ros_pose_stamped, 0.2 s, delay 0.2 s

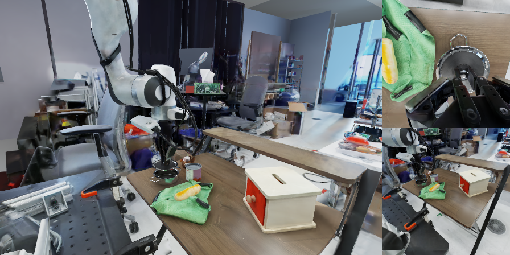R 538 239 84, -1 2 -100, -18 98 3, 17. Camera 284 -402 387, 48 84 -24, 87 -50 0
pose: {position: {x: 0.5380, y: 0.2386, z: 0.0835}, orientation: {x: 0.092, y: -0.996, z: -0.013, w: 0.003}}
gripper: {position: 0.0171}

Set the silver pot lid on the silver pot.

pose: {position: {x: 0.5460, y: 0.2442, z: 0.0587}, orientation: {x: 0.083, y: -0.997, z: -0.001, w: -0.001}}
gripper: {position: 0.0000}
